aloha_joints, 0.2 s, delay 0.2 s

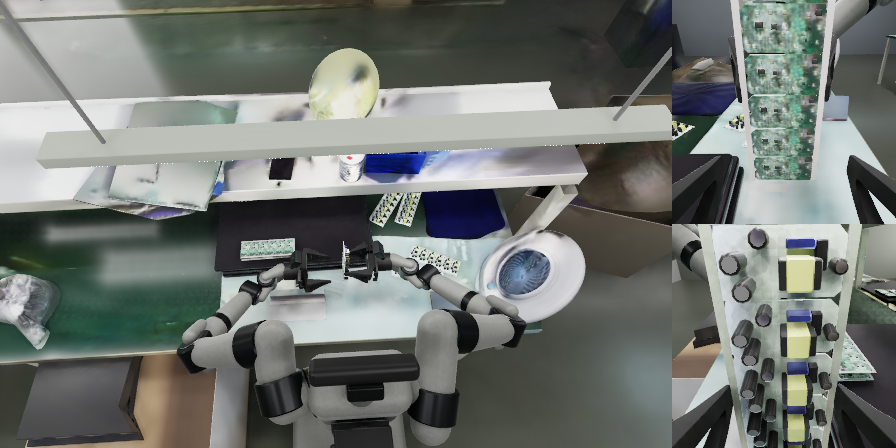R joints -24 52 -54 -98 45 -28 -53, 388 -13 202, 1 100 -1, 100 -2 0, 63. L joints -20 52 -49 -90 46 -34 -62, 388 50 170, -2 -100 -1, -100 2 -1, 79. Camera -114 50 1323, 50 -3 -87, -7 -100 0
[-0.345, 0.914, -0.862, -1.576, 0.804, -0.586, -1.087, 0.88, -0.427, 0.915, -0.949, -1.709, 0.779, -0.494, -0.919, 0.70]

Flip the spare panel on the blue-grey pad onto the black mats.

[-0.336, 0.908, -0.865, -1.581, 0.804, -0.592, -1.078, 0.89, -0.431, 0.909, -0.945, -1.709, 0.779, -0.495, -0.925, 0.65]
